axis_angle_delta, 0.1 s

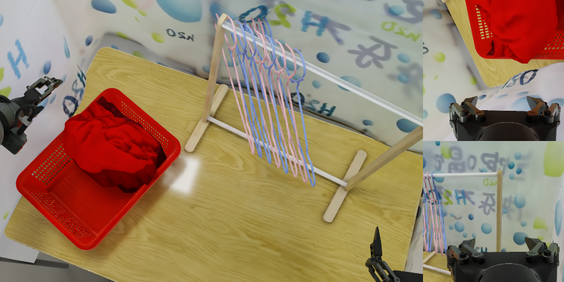R 407 -329 353, 91 27 -31, 27 -96 -3, 89. L 430 483 194, 63 4 -78, -73 38 -57, 89. Camera 182 -43 1231, 27 12 -96, 40 -92 0

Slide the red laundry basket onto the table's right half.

left position: -0.3 -0.7 -1.7; rotation: -0.39 0.92 0.05 2.6
